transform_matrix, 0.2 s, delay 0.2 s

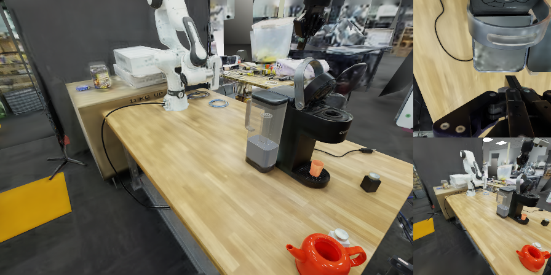R 686 36 462, 18 1 -98, -9 100 0, 0. Camera 165 645 536, 78 -37 -50, -44 -90 -2
matrix: -0.980 -0.094 0.175 0.686 -0.092 0.996 0.014 0.036 -0.176 -0.002 -0.984 0.462; gripper: 0.000

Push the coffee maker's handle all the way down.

matrix: -0.980 -0.101 0.170 0.688 -0.099 0.995 0.020 0.038 -0.171 0.003 -0.985 0.439
